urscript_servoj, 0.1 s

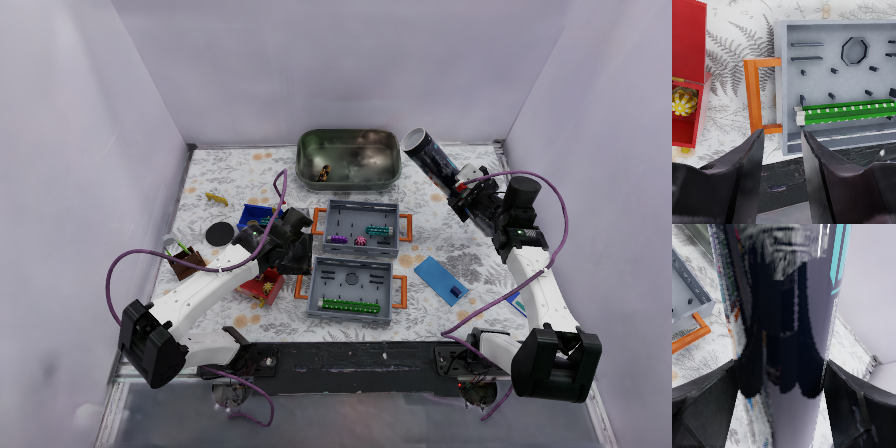R joints -6 64 49 -4 -35 -42, 366 -265 246, 83 49 -28, 56 -66 49, 66. L joints -40 69 59 -54 -5 -34, 197 133 144, 40 -21 -89, -11 -98 18, 31. Camera -196 38 975, 54 1 -84, 0 -100 -1
servoj([-0.1099, 1.1161, 0.8503, -0.0758, -0.6192, -0.7307]) # right
rq_move(75) # right
servoj([-0.7003, 1.2093, 1.0327, -0.9345, -0.0839, -0.6001]) # left
rq_move(170) # left

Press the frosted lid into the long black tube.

servoj([-0.1581, 1.1341, 0.8144, 0.0746, -0.5370, -0.6306]) # right
rq_move(120) # right
servoj([-0.7645, 1.2015, 0.9153, -0.8597, -0.2720, -0.5976]) # left
rq_move(167) # left
